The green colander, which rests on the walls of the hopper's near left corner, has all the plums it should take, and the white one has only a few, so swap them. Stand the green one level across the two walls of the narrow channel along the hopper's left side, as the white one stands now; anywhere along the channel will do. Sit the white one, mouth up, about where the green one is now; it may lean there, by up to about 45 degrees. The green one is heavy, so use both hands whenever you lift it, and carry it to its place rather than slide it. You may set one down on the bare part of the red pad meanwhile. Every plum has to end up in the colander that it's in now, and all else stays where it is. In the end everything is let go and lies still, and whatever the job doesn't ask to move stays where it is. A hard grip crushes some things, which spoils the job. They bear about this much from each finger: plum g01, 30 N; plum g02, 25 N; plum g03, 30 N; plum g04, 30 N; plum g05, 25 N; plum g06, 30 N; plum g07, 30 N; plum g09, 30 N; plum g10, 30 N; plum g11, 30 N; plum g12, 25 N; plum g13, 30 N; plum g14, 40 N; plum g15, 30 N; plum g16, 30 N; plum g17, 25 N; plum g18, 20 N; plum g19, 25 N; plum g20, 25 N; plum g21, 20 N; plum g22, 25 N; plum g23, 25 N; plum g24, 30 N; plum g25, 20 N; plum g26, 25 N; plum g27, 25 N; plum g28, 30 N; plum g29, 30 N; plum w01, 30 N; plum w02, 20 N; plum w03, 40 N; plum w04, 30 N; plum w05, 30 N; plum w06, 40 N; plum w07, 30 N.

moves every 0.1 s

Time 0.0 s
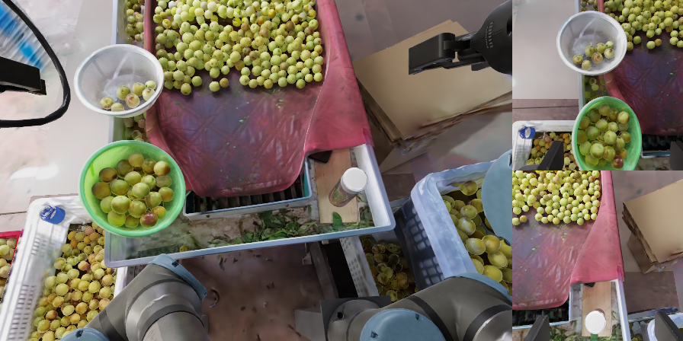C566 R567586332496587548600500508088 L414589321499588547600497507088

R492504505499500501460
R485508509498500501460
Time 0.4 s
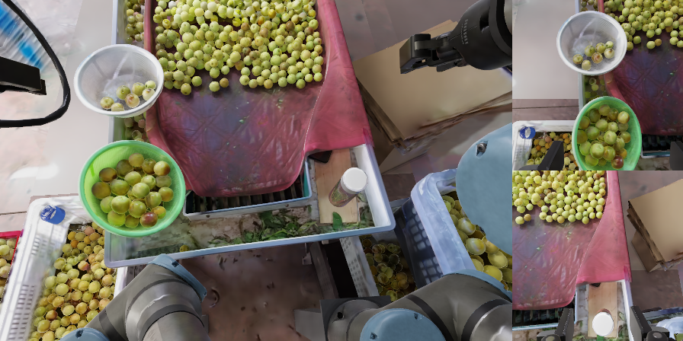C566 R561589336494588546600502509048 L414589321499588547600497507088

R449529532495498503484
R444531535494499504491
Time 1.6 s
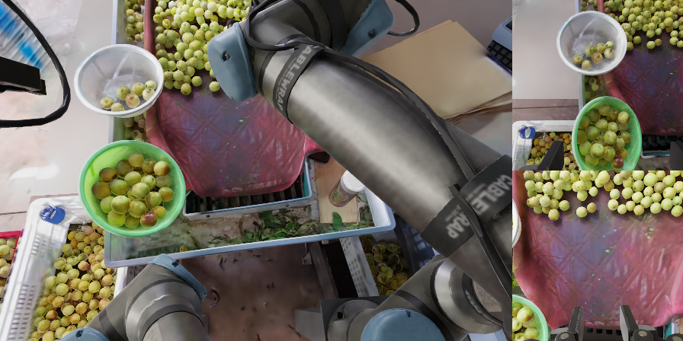C566 R497624373480595525598518513035 L414589321499588547600497507088

R440533537494498504500
R440532537494498504500
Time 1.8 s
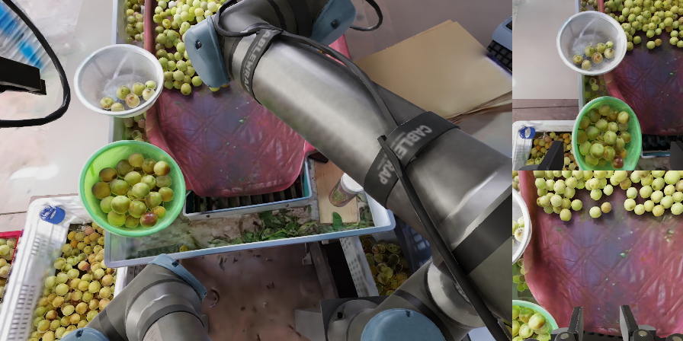C566 R487630379477595521597520513035 L414589321499588547600497507088

R440533537493499504500
R440532536493498504500
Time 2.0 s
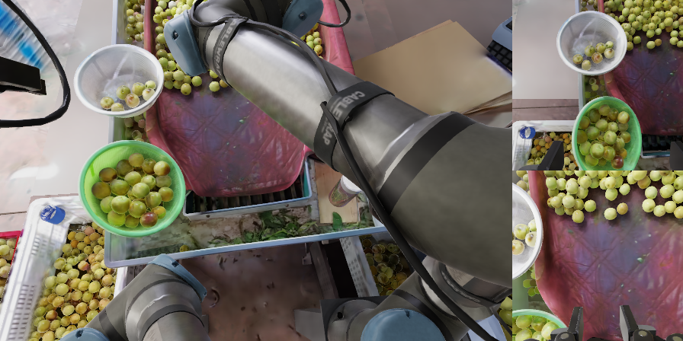C566 R476635386475595516596523513035 L414589321499588547600497507088

R440533536494499504500
R441533536494498504500
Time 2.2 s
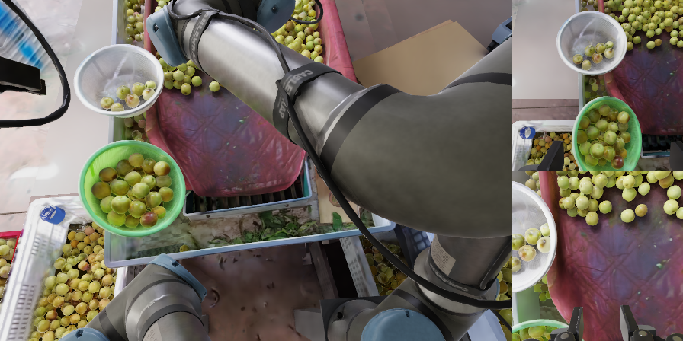C566 R465641392472595513596526513035 L414589321499588547600497507088

R441534537494499504500
R441533536493498504500
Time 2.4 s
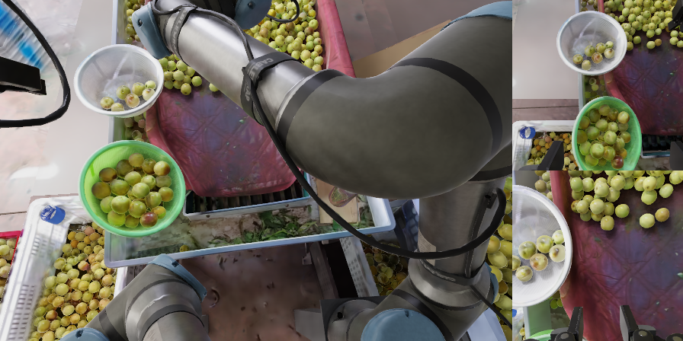C566 R454647398470595509595529513035 L414589321499588547600497507088

R443539533494499503500
R445543531494498503500
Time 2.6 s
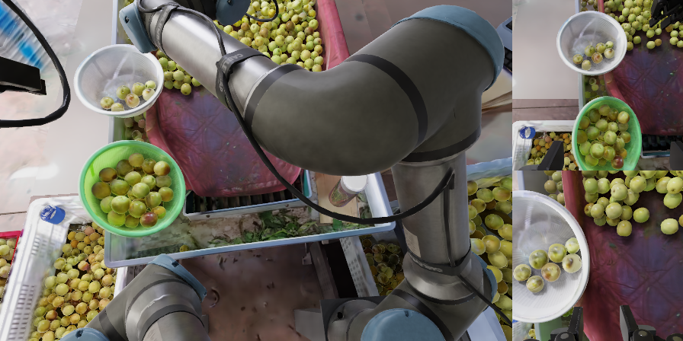C566 R444653404468595505594531513035 L414589321499588547600497507088

R455548522496499502500
R464548515497499502500
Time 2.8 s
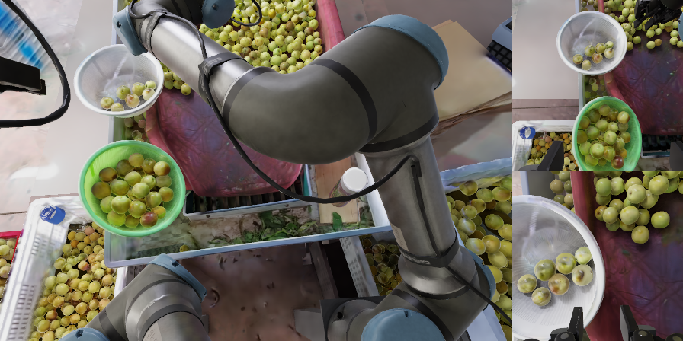C566 R436662408467594502594533513035 L414589321499588547600497507088

R478539506
R485529504
